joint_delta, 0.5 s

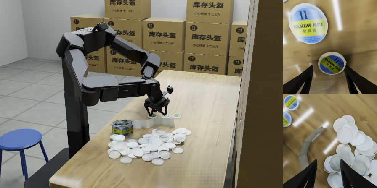R joints -58 40 69 -86 -66 6 63, 516 -164 120, 28 31 -91, 73 -68 0, 43. L joints 59 -13 -91 89 80 68 -69, 404 23 26, -1 1 -100, -17 -99 -1, 59. Camera 941 -1668 792, -32 88 -34, 94 34 0

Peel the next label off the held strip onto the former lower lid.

R500500500500500500500501 L565450490617541558481501
